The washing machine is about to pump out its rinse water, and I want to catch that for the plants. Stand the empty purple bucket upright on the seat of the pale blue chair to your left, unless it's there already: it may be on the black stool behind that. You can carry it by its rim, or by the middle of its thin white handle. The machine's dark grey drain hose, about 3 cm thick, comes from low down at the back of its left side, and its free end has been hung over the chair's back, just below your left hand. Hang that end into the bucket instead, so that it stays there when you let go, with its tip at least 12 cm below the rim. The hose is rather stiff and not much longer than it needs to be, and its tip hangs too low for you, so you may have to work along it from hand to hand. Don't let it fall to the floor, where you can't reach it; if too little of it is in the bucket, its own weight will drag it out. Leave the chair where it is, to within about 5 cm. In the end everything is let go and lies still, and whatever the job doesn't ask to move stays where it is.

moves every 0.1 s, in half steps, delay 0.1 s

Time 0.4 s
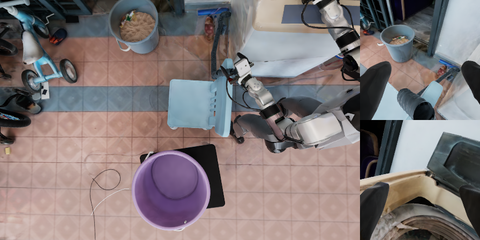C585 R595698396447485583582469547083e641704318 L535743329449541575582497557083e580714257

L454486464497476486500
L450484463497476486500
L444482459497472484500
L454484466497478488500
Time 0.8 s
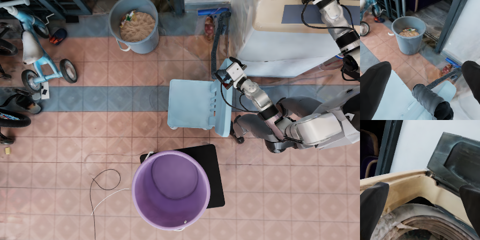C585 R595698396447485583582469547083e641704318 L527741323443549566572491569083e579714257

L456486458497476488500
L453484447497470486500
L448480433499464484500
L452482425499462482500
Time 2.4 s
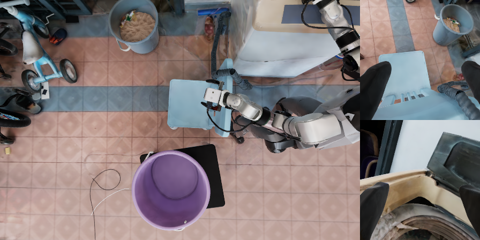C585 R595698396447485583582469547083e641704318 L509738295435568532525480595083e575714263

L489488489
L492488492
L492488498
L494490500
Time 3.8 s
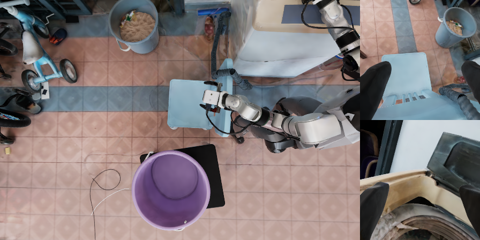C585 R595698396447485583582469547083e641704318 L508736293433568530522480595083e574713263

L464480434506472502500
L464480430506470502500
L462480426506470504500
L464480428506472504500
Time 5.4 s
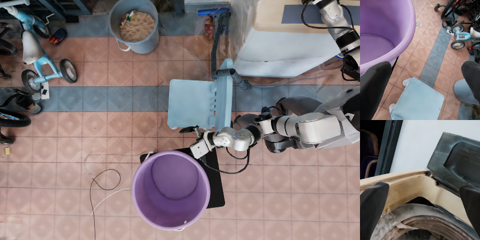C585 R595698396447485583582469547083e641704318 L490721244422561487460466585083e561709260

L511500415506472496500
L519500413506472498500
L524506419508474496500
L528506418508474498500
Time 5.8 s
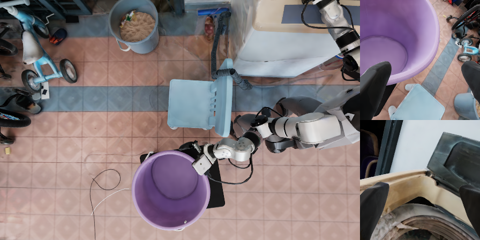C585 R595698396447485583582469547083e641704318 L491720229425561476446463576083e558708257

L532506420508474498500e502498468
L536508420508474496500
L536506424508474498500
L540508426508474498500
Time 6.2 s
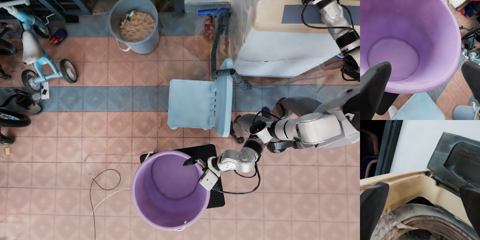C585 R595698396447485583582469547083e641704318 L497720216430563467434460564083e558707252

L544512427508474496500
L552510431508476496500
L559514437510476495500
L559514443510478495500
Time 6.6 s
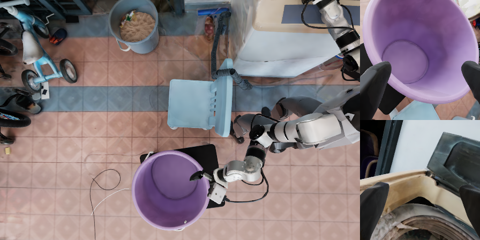C585 R595698396447485583582469547083e641704318 L505721204436566460425458551083e558706249

L540504456504484498500
L534500462502488498500e515502475
L532502466502490498500e519504475
L530504470504490498500
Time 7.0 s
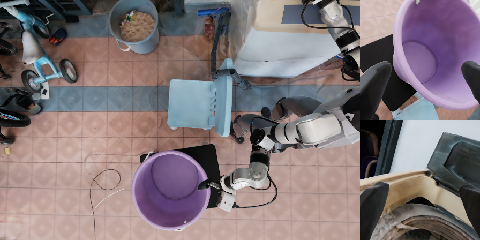C585 R595698396447485583582469547083e641704318 L512723197442568456419458542083e559706246

L525510477506492498500
L523508479504494498500
L519504481502494498500
L515502483
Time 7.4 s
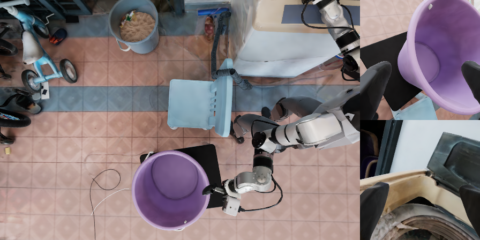C585 R595698396447485583582469547083e641704318 L516723194444570455417457536083e560707244

L515504481500496496500e523504479
L515502481500496498500e525504475
L511502485502496500500
L506502492
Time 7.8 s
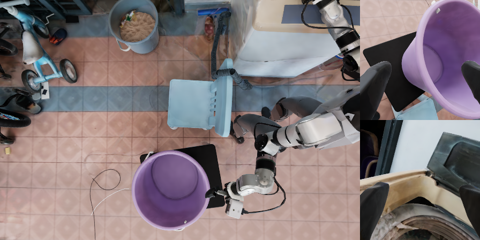C585 R595698396447485583582469547083e641704318 L518724192446570453416458534083e563707242

L508502492
L505500490
L506500492
L504500492
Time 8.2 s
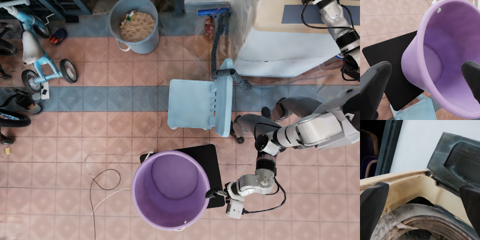C585 R595698396447485583582469547083e641704318 L519724192446571454416457532083e563707242

L504500492
L502500494
hold
hold
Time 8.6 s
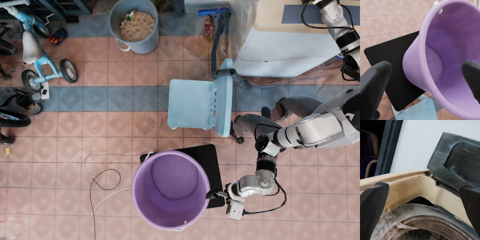C585 R595698396447485583582469547083e641704318 L519724191447571454415458532083e563707241

hold
hold
L484524503510494491494
L468550506519486483494
L462572508525480473491
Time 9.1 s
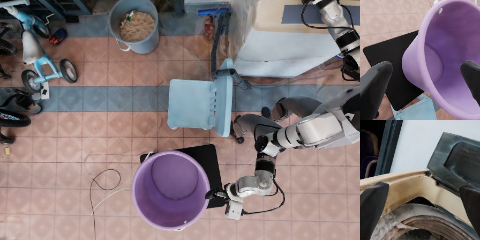C585 R595698396447485583582469547083e641704318 L517726191449573455414458530079e562706241

L466572508525480473494
L480552505517488479500
L488548501513490483485
L492542492509492485485
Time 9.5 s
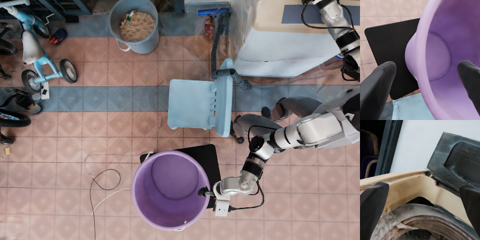C585 R595698396447485583582469547083e641704318 L511736192463584461407466516069e556702240

L487536491507492490492
L494526494506496492500
L496522496504496494484
L498520494502498494484
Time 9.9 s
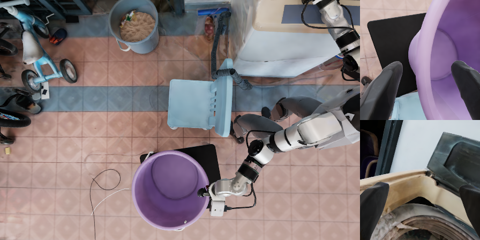C585 R595698396447485583582469547083e641704318 L510741191469588465405471511054e555699236

L496520492502498494491
L498518494502498494500
L496516494504498496500
L498516494504496496500
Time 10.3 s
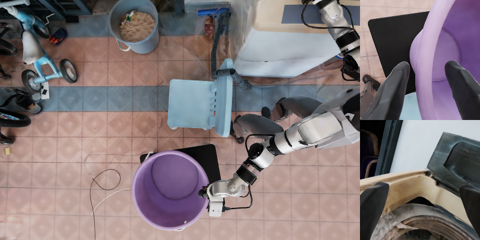C585 R595698396447485583582469547083e641704318 L509744190472590466404473509042e554696234

L498516496
L500514500502498496460
L502506500500500498460
L502500498498500498473
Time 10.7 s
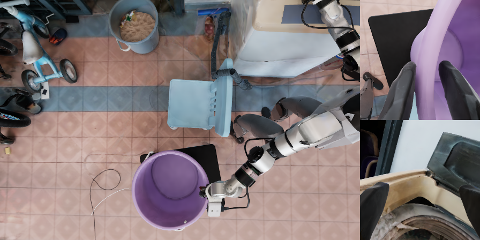C585 R595698396447485583582469547083e641704318 L509747189474591467404474506024e553693231

L500500498498502500479
L500498498498500500480
L500498498498500500480
hold
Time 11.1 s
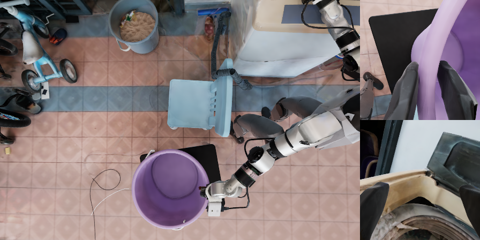C585 R595698396447485583582469547083e641704318 L509747189474591467404474506021e553693231

hold
hold
hold
L500482500500502502490
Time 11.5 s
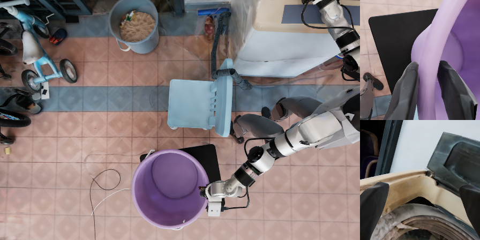C585 R595698396447485583582469547083e641704318 L508747189474591467404474507021e553693231

L500466500500504506490
L498448504501504510490
L490436505501504516490
L482422507501506524490
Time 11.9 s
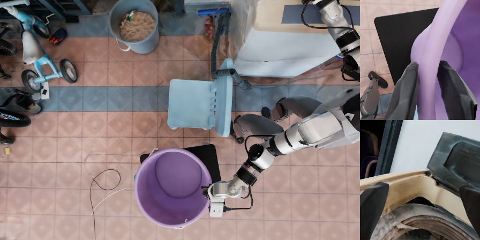C585 R595698396447485583582469547083e641704318 L511744190475591468403476508021e554696234

L482416507499508526490
L484438505499506520490
L484462501499504514490
L484478499499500510490
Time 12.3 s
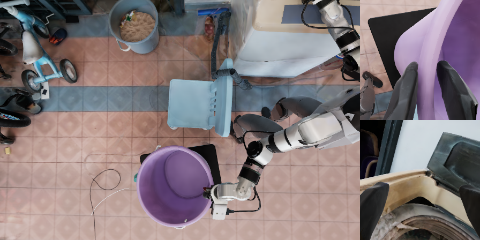C585 R595698396447485583582469547083e641704318 L511735192468590469405470511022e553697236

L482480501499500510490
L482480499499502510490
L482480499499502512490
L484484499499502510490
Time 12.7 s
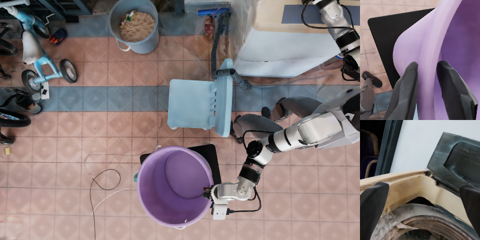C585 R595698396447485583582469547083e641704318 L511734192467589469406468511022e553697236

L488488499500500506490
L494494498
L496498500
hold
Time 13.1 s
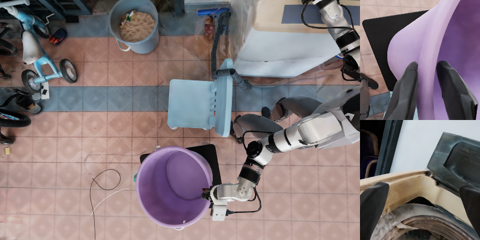C585 R595698396447485583582469547083e641704318 L509732191464588469407465512022e553697236

hold
hold
L493486510502504508490
L487470517503506518490
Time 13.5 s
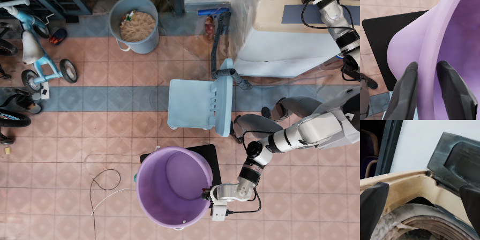C585 R595698396447485583582469547083e641704318 L509732191463588469407465511022e552697236

L478458529503510524490
L472454534501512526490
L470462530499510522490
L477474523499510514490e502508508
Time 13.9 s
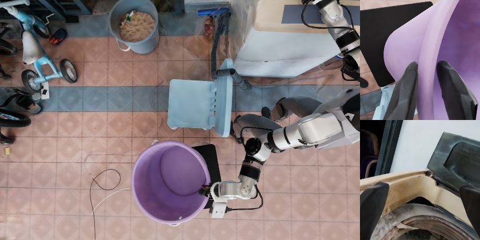C585 R595698396447485583582469547083e641704318 L505727197452584475412455515022e551698239

L485482515498506508490e506508502
L485484515498506508490
L483484517501506510490
L483486517501504510490
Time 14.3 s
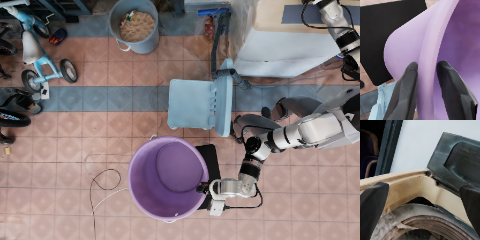C585 R595698396447485583582469547083e641704318 L503725200448582476414452518022e552698240

L487490517498504508490
L487490515498504506490
L490490509498504506490
L492492504e506504496
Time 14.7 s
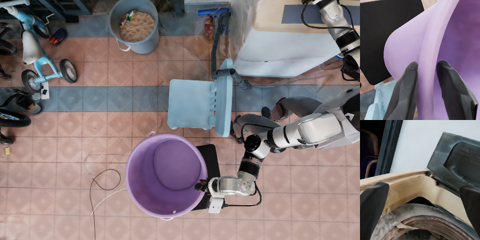C585 R595698396447485583582469547083e641704318 L502725202447581477416450519022e551699241

L492492504
L492494504
L494494504
L496496502
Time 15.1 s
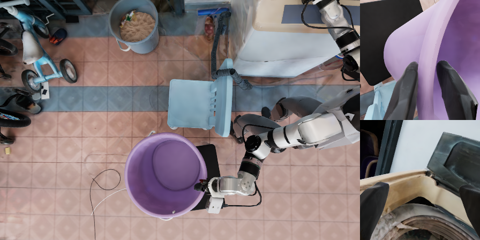C585 R595698396447485583582469547083e641704318 L502724202446581478416449520022e552699241

L496496500
L498496500
hold
hold
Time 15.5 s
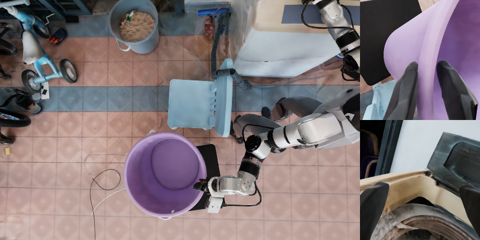C585 R595698396447485583582469547083e641704318 L501723202444580478417448521022e552699241

hold
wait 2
L494506528500508500490
L485512557500516500490
L480514573500522498490
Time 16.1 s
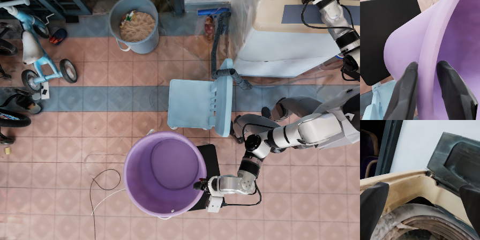C585 R595698396447485583582469547083e641704318 L501724205444580479417448522022e552700242

L476512577498524500490
L478510575498524500490
L478510573498522500490
L480510577498524500490
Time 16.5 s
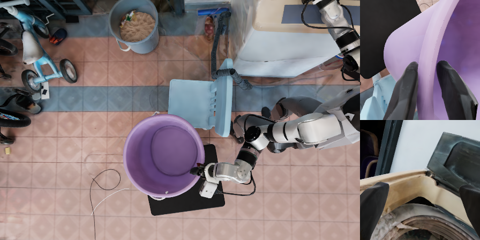C585 R595698396447485583582469547083e641704318 L497727217442580486421449533022e552702249

L481514583500524500490
L484514579500522500490
L486516581498522500490
L489516583498522500490
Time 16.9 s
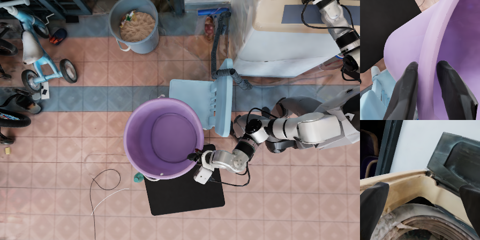C585 R595698396447485583582469547083e641704318 L495729231441581494426449543022e553704255

L488514581500520500490
L493516583500520500490
L493518585500520502490
L495518582500520500490
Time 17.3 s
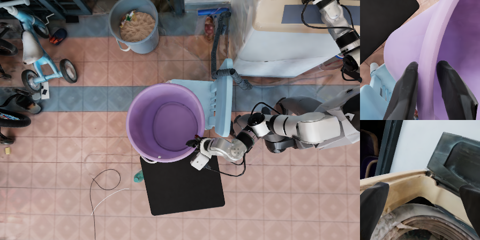C585 R595698396447485583582469547083e641704318 L494733243441581500431450552022e555706260

L497524584500520500490
L499526584500518500490
L501530582500518500490
L502534580500516498490
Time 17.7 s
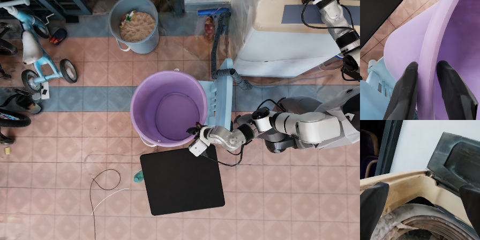C585 R595698396447485583582469547083e641704318 L494737256442581506437451560022e559708264

L504540580500516498490
L508546580502514496490
L512554575500514496490
L512560569500512496490
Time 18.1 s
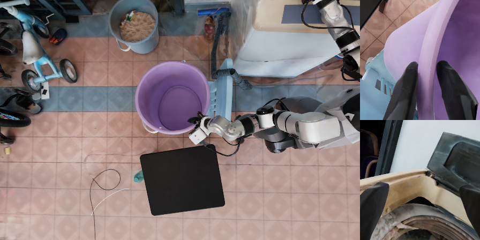C585 R595698396447485583582469547083e641704318 L496744266443582509442452566022e563709267

L509552558500510498490
L511558549500508498490
L512560543500508496490
L512558539498506496490
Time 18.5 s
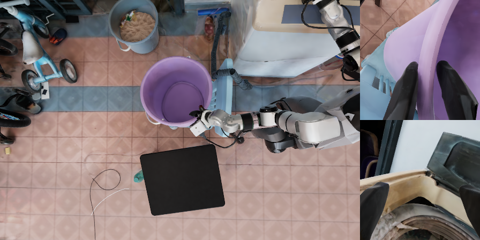C585 R595698396447485583582469547083e641704318 L497754273444582511445453569022e565710267

L512540533500506496490
L507530526
L503526522500504500490
L505530522
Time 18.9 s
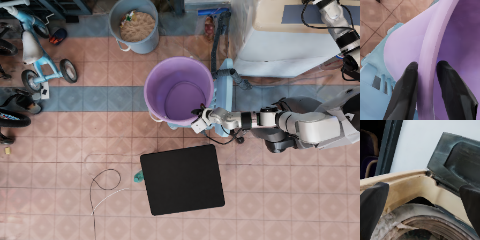C585 R595698396447485583582469547083e641704318 L499761275445583511445454570022e565710267

L507528522
L505522520
L501516520
L501514520
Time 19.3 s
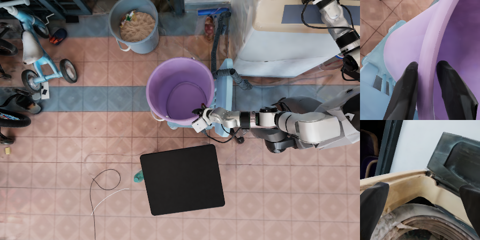C585 R595698396447485583582469547083e641704318 L500766276446584511445455571022e564710266

L503516520500504498490
L505516520
L503510520
L501502522
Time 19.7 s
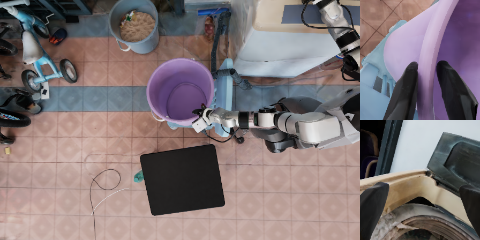C585 R595698396447485583582469547083e641704318 L500769276447584511445456571022e563710266

L499498520
L499496520
L499498520
L501498522
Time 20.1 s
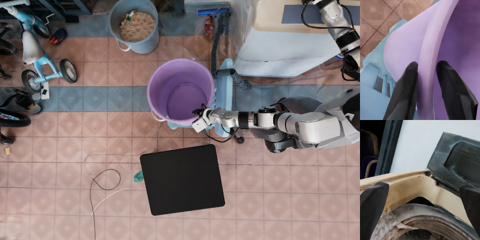C585 R595698396447485583582469547083e641704318 L500769276447584511445456571022e563709266

L503500518
L503500512
L502502506
L502502504
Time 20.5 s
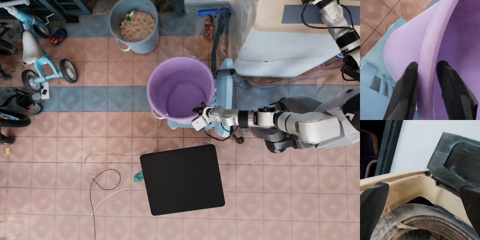C585 R595698396447485583582469547083e641704318 L500769278446584512446456572022e563709267

L504502504
hold
hold
L498498500
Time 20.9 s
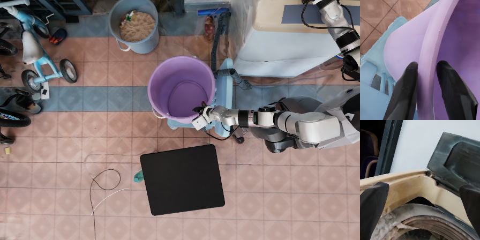C585 R595698396447485583582469547083e641704318 L501769278447584512446456572022e563709267

L496496498
L496496498
L496498498
hold
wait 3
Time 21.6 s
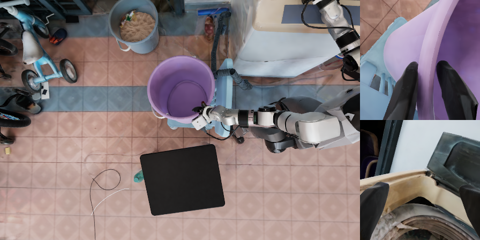C585 R595698396447485583582469547083e641704318 L500769278447584512446456572022e563709267

hold
hold
hold
hold
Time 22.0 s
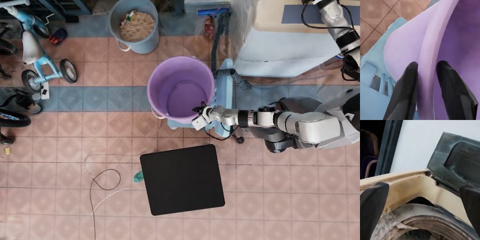C585 R595698396447485583582469547083e641704318 L500769278447584512446456572022e563709267

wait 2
L506514494
L511530485498500498490
L517542479
L523548475494500494490
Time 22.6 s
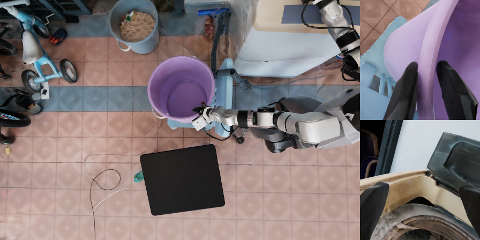C585 R595698396447485583582469547083e641704318 L501771278447584513446455571022e562709266

L525544473492500494490
L529538472492500492490
L529530474489500491490
L532534470487500487490
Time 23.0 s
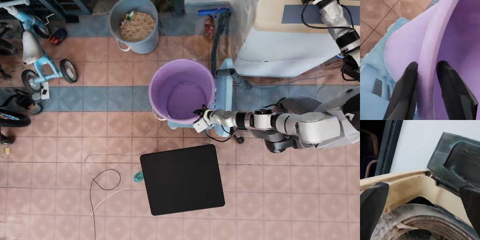C585 R595698396447485583582469547083e641704318 L501775276445582513447454571022e559708264

L536538468487500485490
L542542468485500485490
L540536472487500485490
L543536474487500483490
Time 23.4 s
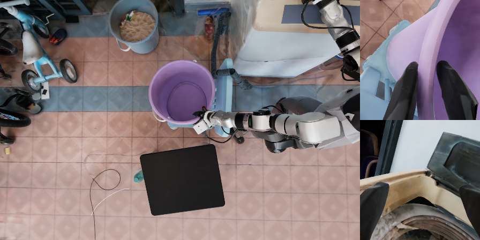C585 R595698396447485583582469547083e641704318 L501776274444582511447455572022e557707264

L545538473489502483490
L544540471487502483490
L548542471487502483490
L547538473487500483490
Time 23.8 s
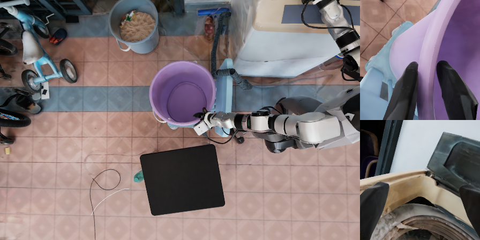C585 R595698396447485583582469547083e641704318 L502778272445583509447456572022e556706263

L545536479489500483490
L541532482491500482490
L539530484491502482490
L537528486493502484490
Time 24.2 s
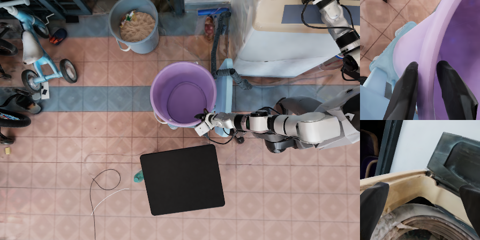C585 R595698396447485583582469547083e641704318 L503779271446584508446458573022e555705262

L535528486493502484490
L531524488493500486490
L524518493495500490490
L514512497498500494490
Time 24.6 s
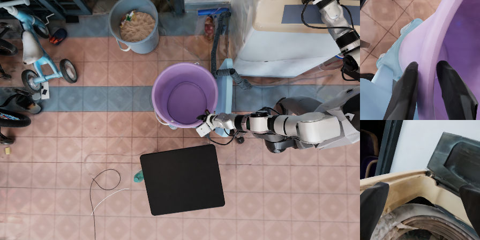C585 R595698396447485583582469547083e641704318 L506781269450586506444463574022e555705262

L508508500
L504504502
L504504502
L502504502
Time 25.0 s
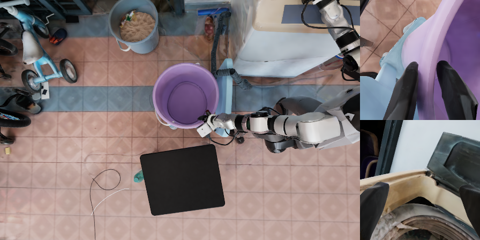C585 R595698396447485583582469547083e641704318 L507782269451587505444464574022e555706262

hold
hold
hold
L496500502
